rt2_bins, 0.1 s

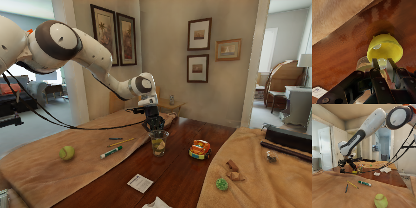R 677 104 61, -12 -40 -91, 96 -28 -1, 19. Camera 192 -445 445, 64 72 -27, 75 -66 -1

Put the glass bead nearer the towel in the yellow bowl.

0 128 128 127 128 128 128 255
